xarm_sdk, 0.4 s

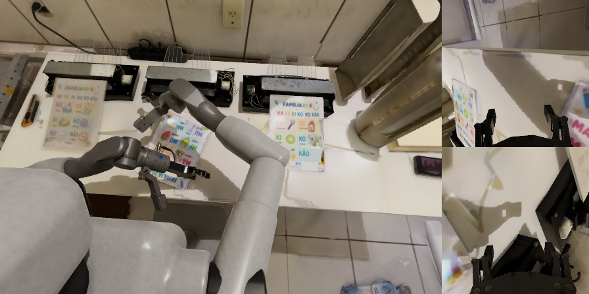R 531 114 54, 31 65 -69, 34 60 72, 72. L 253 -115 57, -4 -71 -71, 4 71 -71, 72. Camera 94 -201 762, 36 3 -93, 8 -100 0
right.set_servo_cartesian([531.3, 114.4, 54.4, 133.8, -1.9, 152.9])
right.set_gripper_position(850)
left.set_servo_cartesian([252.7, -114.8, 56.8, -135.1, 0.1, 176.8])
left.set_gripper_position(843)

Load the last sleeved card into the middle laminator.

right.set_servo_cartesian([539.5, 109.0, 56.0, 135.0, 0.1, 152.8])
right.set_gripper_position(847)
left.set_servo_cartesian([252.5, -114.8, 56.5, -135.1, 0.2, 176.8])
left.set_gripper_position(850)
